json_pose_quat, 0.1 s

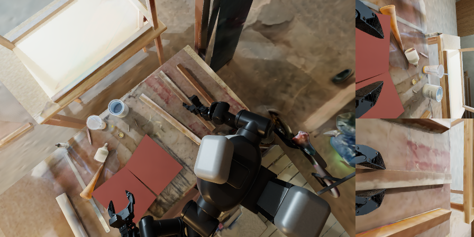R 349 -274 19, 66 -18 -73, -27 -96 0, 42. L 378 445 228, 74 -30 -60, -40 -92 -3, 92. Camera 241 13 1335, 7 -11 -99, -85 -53 0
{"right": {"position": [0.349, -0.274, 0.019], "rotation": [0.049, 0.922, -0.126, 0.364], "gripper": 0.042}, "left": {"position": [0.378, 0.445, 0.228], "rotation": [0.076, 0.876, -0.189, 0.438], "gripper": 0.092}}

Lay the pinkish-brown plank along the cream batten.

{"right": {"position": [0.349, -0.274, 0.035], "rotation": [0.049, 0.922, -0.125, 0.364], "gripper": 0.020}}
